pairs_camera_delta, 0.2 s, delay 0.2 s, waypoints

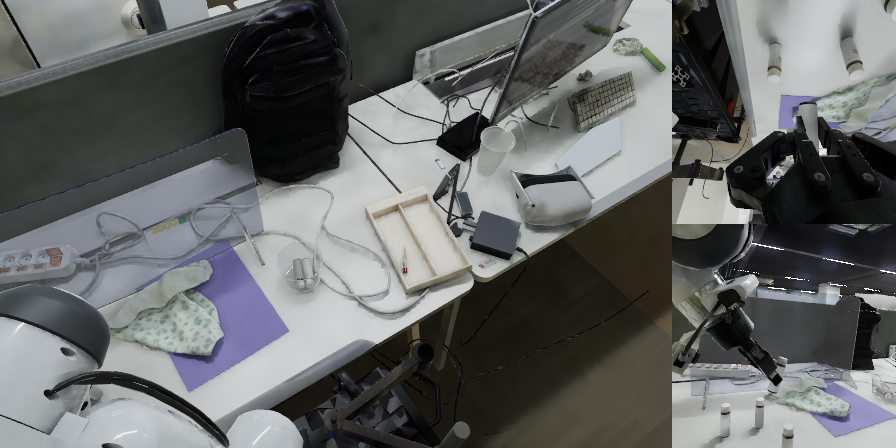R -479 326 891, 52 14 84, -61 -63 48, 22. Camera 1078, 0 -60 -80

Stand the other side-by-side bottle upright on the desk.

position x=-71 y=+80 z=+2 rotation rx=+9.1 ry=+7.1 rz=-7.8 grip=-22
